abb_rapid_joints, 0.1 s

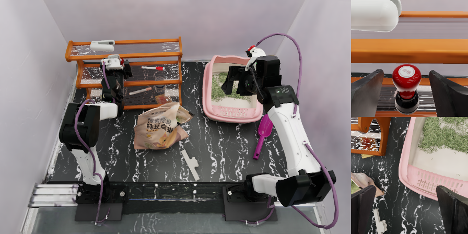R joints 8 72 77 -42 -10 10, 341 -221 300, 77 27 -58, 18 -96 -21, 87. L joints -8 108 55 66 -11 2, 532 259 233, 98 6 21, 6 -100 1, 66. Camera -181 8 963, 50 0 -86, 0 -100 0
T_ROB_R: MoveAbsJ [7.8,71.5,77.2,-41.6,-10.2,10.2], vmax, fine, tool0;
T_ROB_R: g_MoveTo 86.8;
T_ROB_L: MoveAbsJ [-8.2,108.1,54.5,66.3,-11.1,2.5], vmax, fine, tool0;
T_ROB_L: g_MoveTo 65.9;

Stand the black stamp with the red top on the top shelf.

T_ROB_L: MoveAbsJ [-7.9,111.3,57.1,66.0,-10.8,2.4], vmax, fine, tool0;
T_ROB_L: g_MoveTo 60.0;
